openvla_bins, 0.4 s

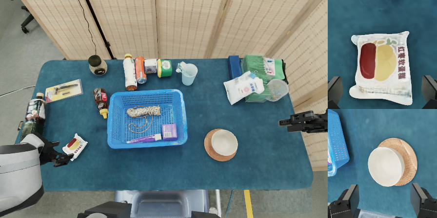R 420 58 578, -55 23 80, 82 34 47, 55. L -438 180 756, 24 4 97, 82 52 -22, 85. Camera 834, -1 -38 -92

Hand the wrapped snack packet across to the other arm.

128 128 129 128 128 128 166 131 126 136 128 128 128 255
